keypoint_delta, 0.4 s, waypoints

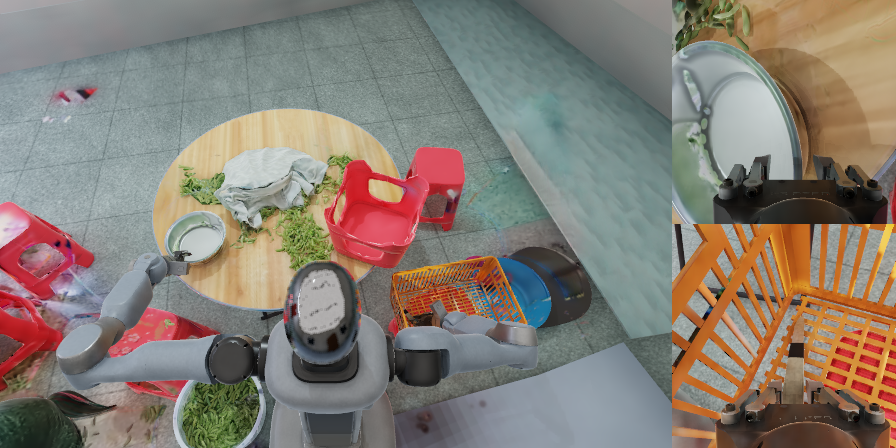R 326 1574 516, -38 85 35, 81 13 57, 24. L -600 1278 660, 0 84 54, -8 54 -84, 45. Camera 1330, -1 84 55, 100 1 0

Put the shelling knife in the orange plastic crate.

R499501498520503514482497487 L499501499498497504497502497
